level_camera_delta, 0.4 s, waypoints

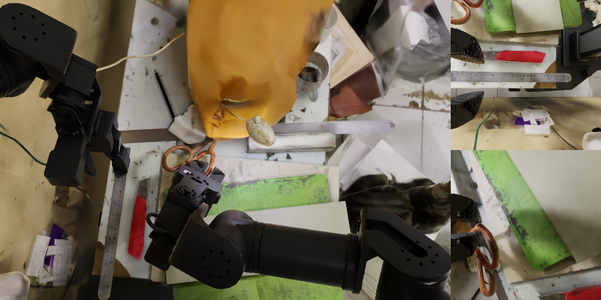R -32 928 176, 17 87 45, -89 -6 45, 12. L -231 877 158, -3 93 -35, -100 0 9, 42. Camera 1001, 0 97 23, 100 0 0

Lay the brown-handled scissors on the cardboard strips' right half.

R535492432501444501488 L500500500500500500501
